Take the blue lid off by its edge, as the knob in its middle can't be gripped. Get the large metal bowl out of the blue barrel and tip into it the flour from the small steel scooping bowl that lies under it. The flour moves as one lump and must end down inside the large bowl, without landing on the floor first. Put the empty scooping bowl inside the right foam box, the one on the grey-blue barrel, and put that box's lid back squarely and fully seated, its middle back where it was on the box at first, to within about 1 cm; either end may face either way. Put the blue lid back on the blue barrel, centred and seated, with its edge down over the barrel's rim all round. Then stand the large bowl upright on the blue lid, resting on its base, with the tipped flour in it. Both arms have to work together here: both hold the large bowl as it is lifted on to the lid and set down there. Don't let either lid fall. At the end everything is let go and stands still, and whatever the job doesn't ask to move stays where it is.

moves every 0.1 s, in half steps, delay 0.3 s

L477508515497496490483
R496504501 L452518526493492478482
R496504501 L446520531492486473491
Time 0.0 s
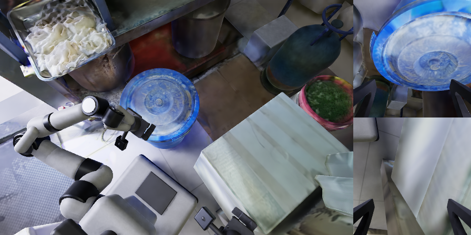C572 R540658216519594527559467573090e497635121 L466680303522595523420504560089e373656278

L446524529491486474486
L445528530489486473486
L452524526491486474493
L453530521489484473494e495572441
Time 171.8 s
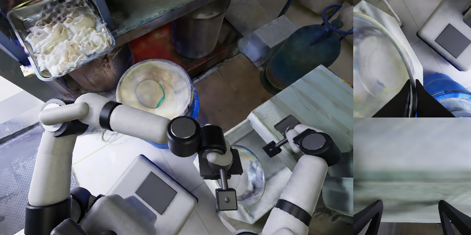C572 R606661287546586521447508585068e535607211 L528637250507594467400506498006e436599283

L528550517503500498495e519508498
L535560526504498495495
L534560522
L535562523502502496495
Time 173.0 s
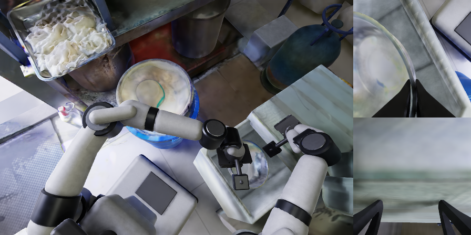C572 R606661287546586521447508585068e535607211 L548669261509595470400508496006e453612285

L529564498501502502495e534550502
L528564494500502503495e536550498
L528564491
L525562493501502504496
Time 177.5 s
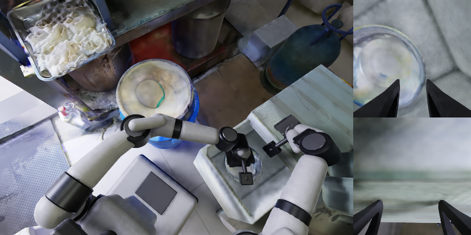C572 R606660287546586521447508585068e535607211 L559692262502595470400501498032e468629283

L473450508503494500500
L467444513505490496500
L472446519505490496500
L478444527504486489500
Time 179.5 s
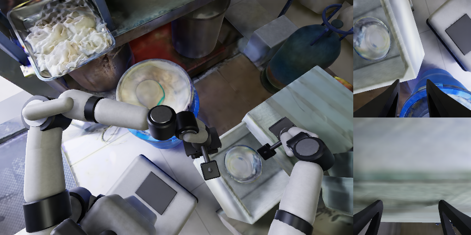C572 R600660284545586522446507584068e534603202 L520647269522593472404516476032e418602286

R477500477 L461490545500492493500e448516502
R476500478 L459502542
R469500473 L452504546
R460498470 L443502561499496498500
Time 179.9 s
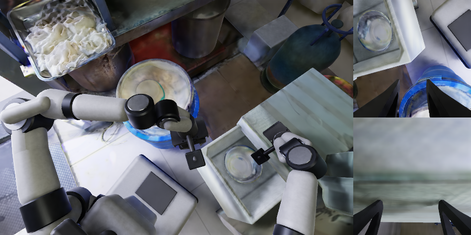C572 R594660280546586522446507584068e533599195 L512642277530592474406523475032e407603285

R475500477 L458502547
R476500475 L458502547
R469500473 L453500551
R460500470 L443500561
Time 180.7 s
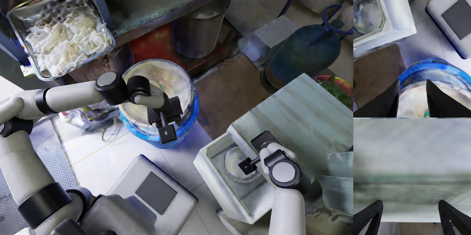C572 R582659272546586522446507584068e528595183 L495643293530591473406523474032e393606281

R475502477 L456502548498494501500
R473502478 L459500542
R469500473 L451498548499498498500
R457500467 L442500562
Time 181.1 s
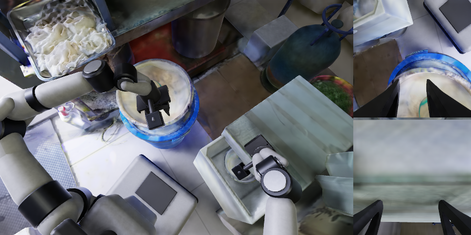C572 R576658269546586522446507584068e526593178 L487643302531591472407524474032e388607279

R473502475 L457504546497494500500
R464500470 L482502516
R454500462 L494500499
R460500470
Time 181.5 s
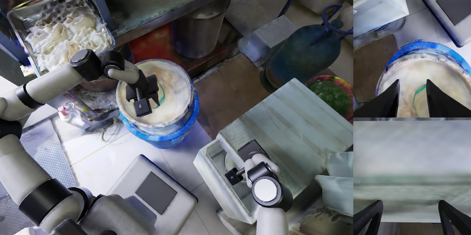C572 R570658265546586522446507584068e523593173 L479643310532591473407524474032e386608277

R471502475
R472502473
R467502473
R475502477
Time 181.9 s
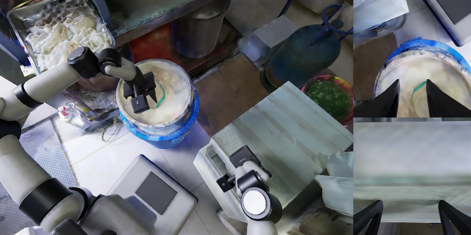C572 R563657260546586522446508584068e519592166 L478643311532591473407525473032e385608277

R477502480
R481504482
R489504489
R491504489
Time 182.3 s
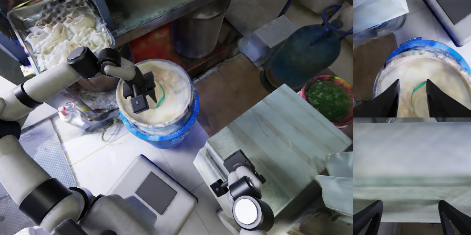C572 R557657257546586522446508584068e517592162 L478643311532591472407524473032e385608277

R489504489
R486504485
R485504487
R486504485
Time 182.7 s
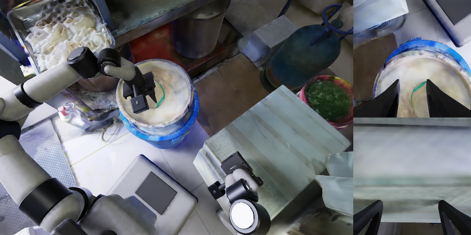C572 R556657255546586522446508584068e516593160 L478643311532591472407524473032e385608277

R490504490
R494504492
R498504494
R496504495
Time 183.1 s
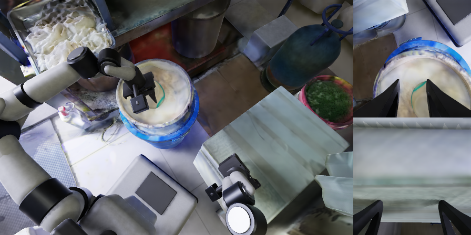C572 R554656254546586522446507584068e515593159 L478643311532591472407524473032e385608277

R498504494
R498504494
R498504494
R496504495
R496504491501504502500
R493504488501506502500
R491504484500506500500
R491504484498506501500
R492504483498508501500
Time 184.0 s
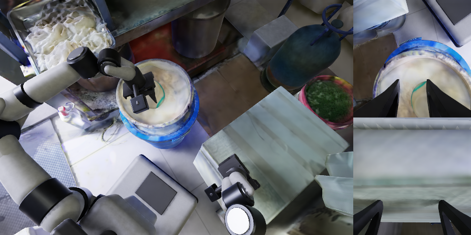C572 R554656254546586522447507584068e515593158 L478643311532591472407524473032e385608277

R492504483498508501500
R495504486
R498506491
R500506493
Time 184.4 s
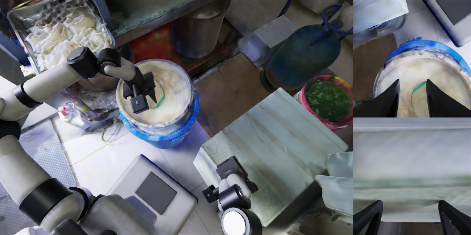C572 R552656252548585520450507586068e514593156 L478643311532591472407524473032e385608277

R500504493
R498504494
R500504493
R500504493
R500504493
R498488494
R499472496
R500456497
R504446502
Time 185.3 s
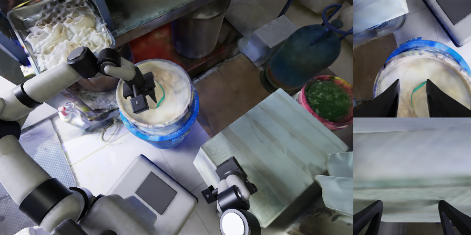C572 R552656251547586519451508587068e514594156 L478643311532591472407524473032e385608277

R498438497506502498500
R489434489508502497500
R475438474505502496500
R471446469505504496500
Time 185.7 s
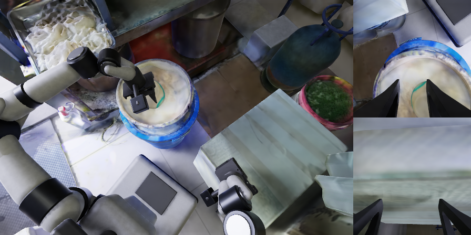C572 R550651250545588517450509586068e512594155 L478643311532591472407524473032e385608277

R471456472505502496500
R483468485505500496500
R487470487505502496500
R486472485505502496500
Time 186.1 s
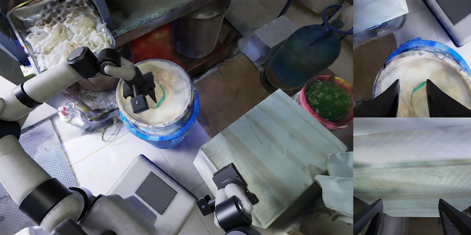C572 R545644244545588517451509587068e509595149 L478643311532591472407524473032e385608277

R483472485505500496500
R487474490
R491476492
R492476493
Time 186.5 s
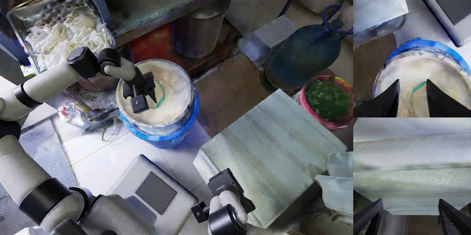C572 R542641241546587517451509587068e507597146 L478643311532591472407524473032e385608277

R492476493
R492478493
R492478493e502512486
R495480496e505512486
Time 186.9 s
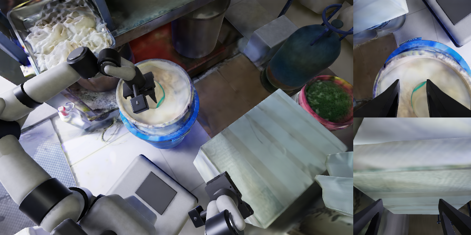C572 R540640239546587517451509587068e506598144 L478643311532591472407524473032e385608277

R499488498
R505494496
R504490499
R504488499
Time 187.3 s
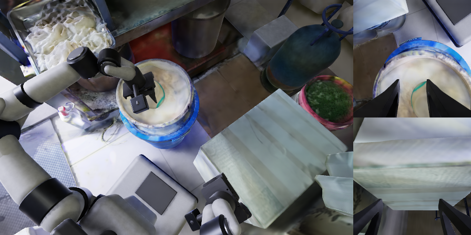C572 R538637238546587518450508586068e506599142 L478643311532591472407524473032e385608277

R504488499
R504490499
R503494500
hold
hold
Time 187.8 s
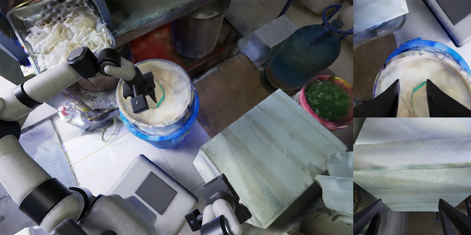C572 R538637238546587518450508586068e507600142 L478643311532591472407524473032e385608277

hold
hold
hold
hold
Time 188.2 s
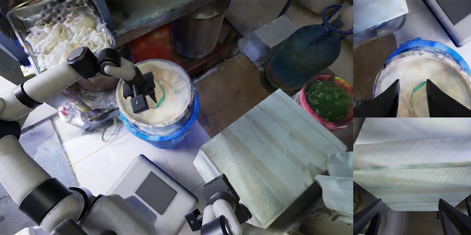C572 R538637238546587519451508587068e506600142 L478643311532591472407524473032e385608277

hold
hold
hold
hold
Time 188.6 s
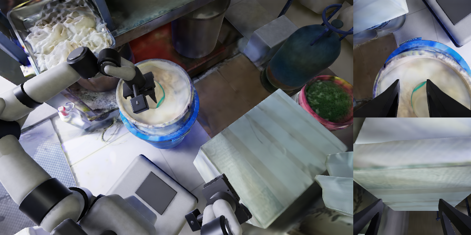C572 R538637238546587519451508587068e506600142 L478643311532591472407524473032e385608277

hold
hold
hold
hold
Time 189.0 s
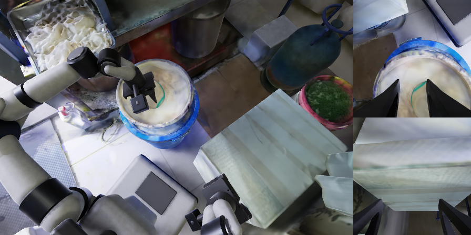C572 R538637238546587519451508587068e506600142 L478643311532591472407524473032e385608277

done
